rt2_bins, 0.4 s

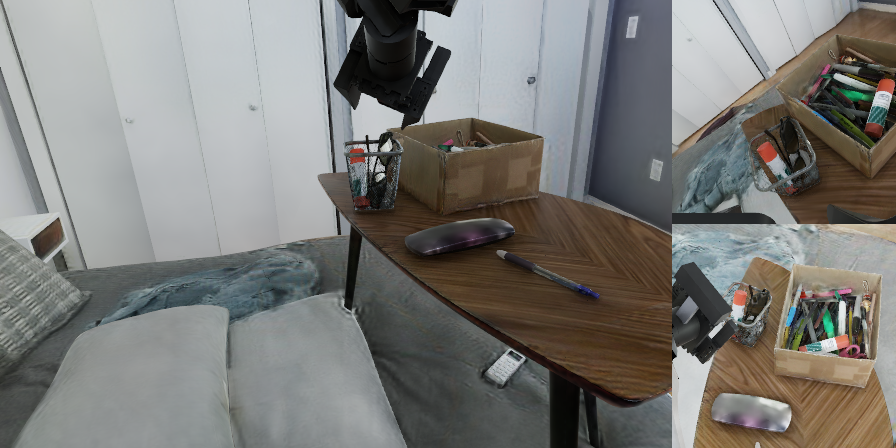R 562 211 187, 80 -37 -47, -56 -73 -38, 74. Camera -58 474 304, 88 -26 -39, -31 -95 -6

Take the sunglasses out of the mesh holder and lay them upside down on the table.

0 154 117 121 91 104 143 2
